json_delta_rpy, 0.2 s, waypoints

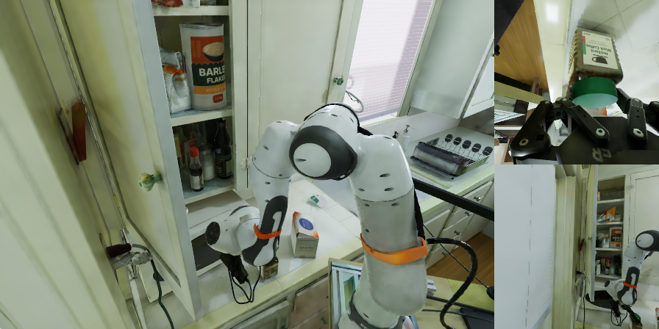R 323 -222 117, -43 -52 -74, 76 -65 1, 66. Camera 234 466 940, 21 -83 -51, -97 -24 0

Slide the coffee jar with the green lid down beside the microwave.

{"arm": {"position": {"x": -1.2, "y": 2.0, "z": -9.3}, "rotation": {"roll": 0.2, "pitch": 0.4, "yaw": -0.6}, "grip": 0.31}}
